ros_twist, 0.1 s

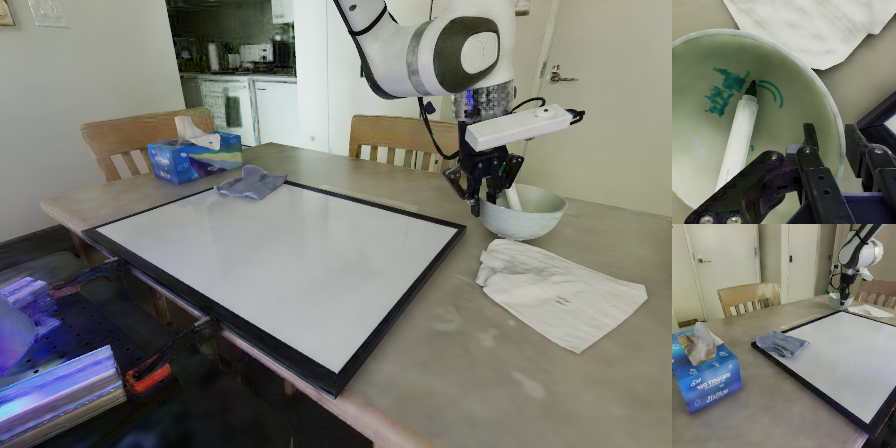R 655 -331 56, 14 -16 -98, -65 73 -21, 27. Camera 38 -447 304, 72 53 -44, 59 -81 0

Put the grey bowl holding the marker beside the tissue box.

twist: {linear: {x: -0.005, y: 0.016, z: 0.003}, angular: {x: 0.05, y: 0.02, z: -0.06}}
gripper: {position: 0.000}
